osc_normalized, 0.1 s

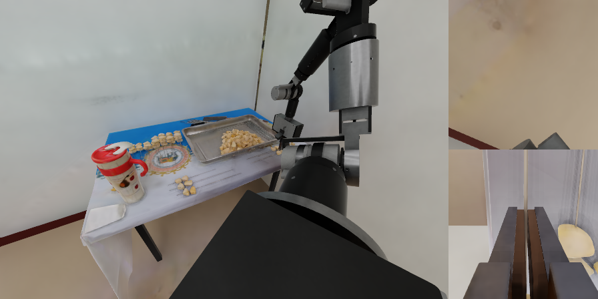R 239 -771 86, 0 0 -100, 88 -48 0, 1. L 415 539 304, -2 -1 -100, -100 0 2, 74. Base. Head -55 36. Camera 105 -46 556, 46 -67 -59, -82 -57 0

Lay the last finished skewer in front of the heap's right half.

[0.004, -0.014, -0.053, -0.013, 0.003, 0.000, 1.00, 0.000, 0.000, 0.000, 0.000, 0.000, 0.000, -1.00, 0.000, 0.000, 0.000, 0.000, 0.000]
